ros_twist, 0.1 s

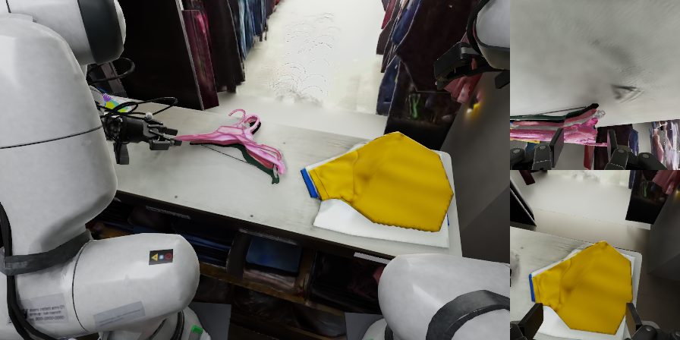R 353 -303 948, 49 -3 -87, -1 -100 3, 90. L 551 345 610, 38 -74 -56, 88 48 -3, 53. Camera -111 15 1259, 64 8 -77, 8 -100 -4

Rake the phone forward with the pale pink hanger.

right_twist: {linear: {x: 0.000, y: 0.000, z: 0.000}, angular: {x: 0.00, y: 0.00, z: 0.00}}
right_gripper: {position: 0.090}
left_twist: {linear: {x: 0.000, y: 0.000, z: 0.000}, angular: {x: -0.05, y: 0.01, z: 0.00}}
left_gripper: {position: 0.054}
